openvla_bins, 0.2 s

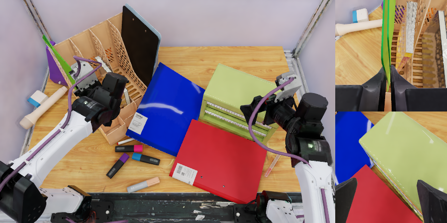R 273 -26 831, -40 -58 71, 92 -27 29, 91. L -265 -60 882, -62 -43 65, 74 -59 31, 5. Camera 972, -1 -51 -86

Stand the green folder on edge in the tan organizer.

128 128 128 128 128 128 255 128 128 127 127 129 128 0
